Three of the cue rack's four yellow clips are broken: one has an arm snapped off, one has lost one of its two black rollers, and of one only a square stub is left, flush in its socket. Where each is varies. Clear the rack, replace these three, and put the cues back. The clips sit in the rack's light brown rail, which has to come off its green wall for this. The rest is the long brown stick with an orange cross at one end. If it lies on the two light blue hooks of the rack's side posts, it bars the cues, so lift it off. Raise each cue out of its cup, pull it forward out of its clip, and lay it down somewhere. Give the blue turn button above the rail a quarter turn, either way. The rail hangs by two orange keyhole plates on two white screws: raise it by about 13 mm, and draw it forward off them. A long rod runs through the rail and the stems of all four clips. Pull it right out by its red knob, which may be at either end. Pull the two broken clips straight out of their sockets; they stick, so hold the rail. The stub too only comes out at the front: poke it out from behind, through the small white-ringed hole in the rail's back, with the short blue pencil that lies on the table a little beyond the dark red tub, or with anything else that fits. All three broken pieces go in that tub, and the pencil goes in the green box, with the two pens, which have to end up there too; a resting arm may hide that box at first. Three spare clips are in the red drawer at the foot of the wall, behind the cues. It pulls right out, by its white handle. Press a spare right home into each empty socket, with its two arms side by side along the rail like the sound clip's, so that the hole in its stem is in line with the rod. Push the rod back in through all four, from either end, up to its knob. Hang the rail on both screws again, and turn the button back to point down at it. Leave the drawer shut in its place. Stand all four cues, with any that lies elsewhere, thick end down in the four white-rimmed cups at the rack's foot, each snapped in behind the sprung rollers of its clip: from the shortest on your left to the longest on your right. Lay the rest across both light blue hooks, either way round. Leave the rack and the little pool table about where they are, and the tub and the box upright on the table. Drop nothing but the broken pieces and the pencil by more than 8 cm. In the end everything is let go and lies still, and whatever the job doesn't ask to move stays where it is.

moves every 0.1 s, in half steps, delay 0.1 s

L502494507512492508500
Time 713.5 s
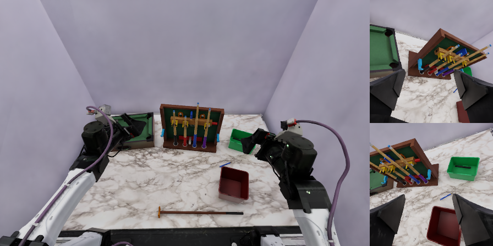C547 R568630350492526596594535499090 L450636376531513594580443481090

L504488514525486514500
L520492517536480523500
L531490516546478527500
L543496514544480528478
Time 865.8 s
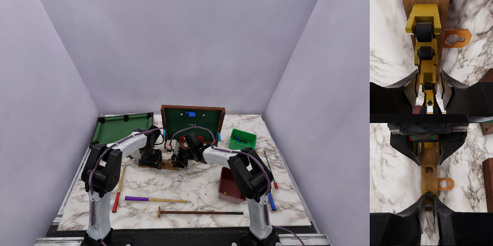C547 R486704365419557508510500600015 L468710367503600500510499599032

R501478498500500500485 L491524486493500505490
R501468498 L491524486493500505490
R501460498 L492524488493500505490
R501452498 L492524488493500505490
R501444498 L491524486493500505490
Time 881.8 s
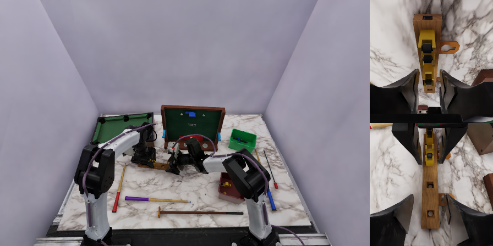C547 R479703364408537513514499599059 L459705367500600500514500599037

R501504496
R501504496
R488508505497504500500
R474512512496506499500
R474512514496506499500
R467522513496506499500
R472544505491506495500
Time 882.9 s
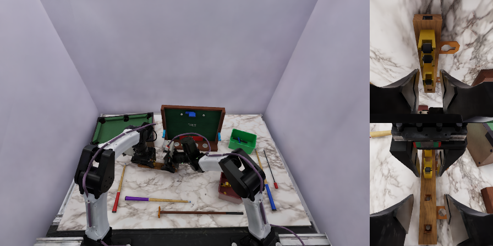C547 R473701366407535514514497599059 L459705367500600500514500599037

R480540504493504496500
R477544501493502496500
R483546498493502496500
R489544498493504496500
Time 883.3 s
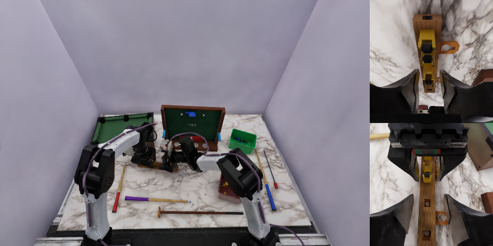C547 R470701366407535513513497599059 L459705367500600500514500599037

R493540499493504496500
R493534502493504496500
R495534503493504496500
R496534502493504496500
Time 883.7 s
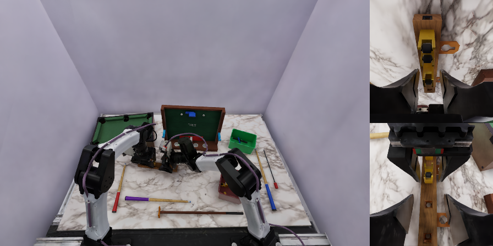C547 R469702366407535512512497599059 L459705367500600500514500599037

R498536499493504496500
R500526497495504496500
R500508500
hold
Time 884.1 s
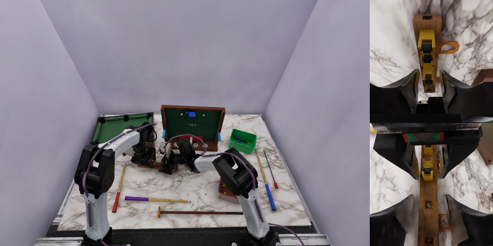C547 R469707366408538512514501599059 L459705367500600500514500599037

R500494503
R502496501
hold
hold
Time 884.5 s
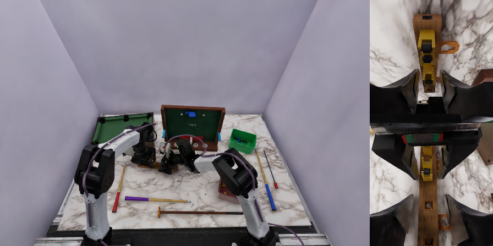C547 R469707366408538513514500599059 L459705367500600500514500599037

hold
hold
R501498498500500500460
R501498498502500501460
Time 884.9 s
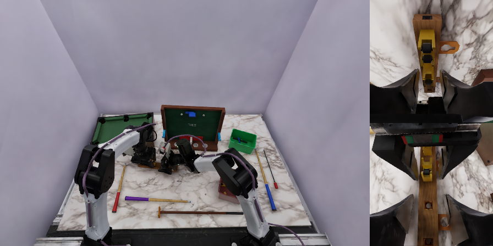C547 R469707366408538513514500599054 L459705367500600500514500599037

R507510495498500499460
R509518492495500496469
R512526489494500495469
R512530489492500493469
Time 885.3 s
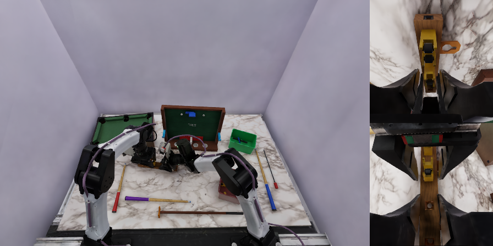C547 R469707366408537513515500599032 L459705367500600500514500599037

R513534488491500492490
R516540485489500491490
R517546483489500491490
R519550482488500489490
R520554480486500488490
R520554480486500488490
R520554480486500488490
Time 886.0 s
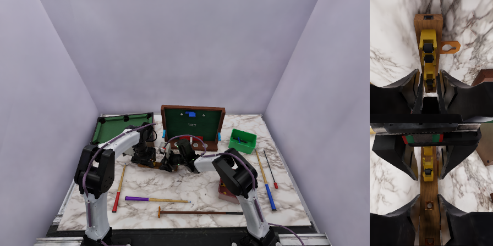C547 R469707366408537514515500599032 L459705367500600500514500599037

R520554480486500488490
R520554480486500488490
R520554480486500488490
R517552480486500488490
R517552480486500488490
R516552479485500487490
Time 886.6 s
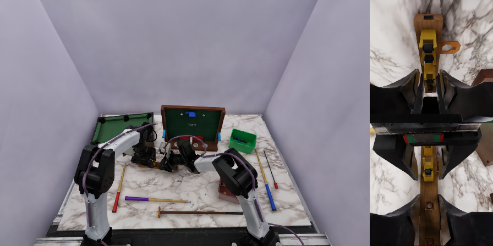C547 R469707366408537514515499599032 L459705367500600500514500599037

R517550480485500487490
R516550479485500487490 L500500500500500500463
R517550480485500487490 L500500500500500500463
R517550480485500487490 L500500500500500500475
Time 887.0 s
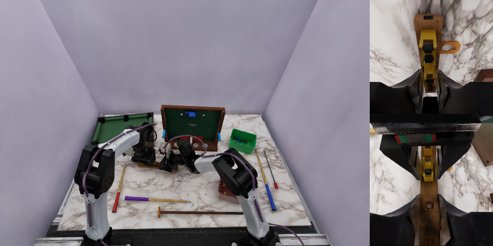C547 R469707366408537514515499599032 L459705367500600500514500599020

R517550480485500487490 L500500500500500500485
R517552480485500487490 L497490492496500502484
R517552480485500487490 L493480483492500503484
R517550480485500487490 L495470485492500503490
R517550480485500487490 L495464485495500503490
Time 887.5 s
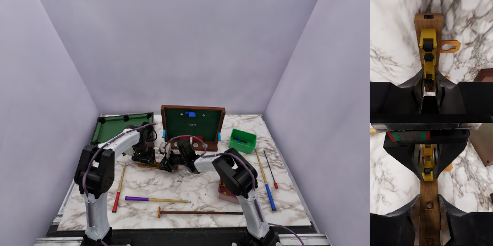C547 R469707366408537514514499599032 L459704367500600500514500599016

R517550480485500487490 L493464483495500503490
R516548482486502488490 L493464481495500503490
R516548482486500488490 L495458490499500502490
R516548482486500488490 L500454503504500501490
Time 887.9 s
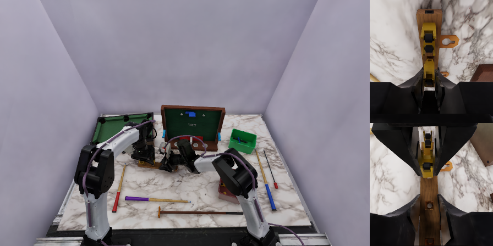C547 R469707366408537514514499599032 L459700367500600498514502599016

R517548483486502488490 L499462502
R516548482486502488490 L497472495
R516548482486500488490 L495482488
R517548483486502488490 L495484485
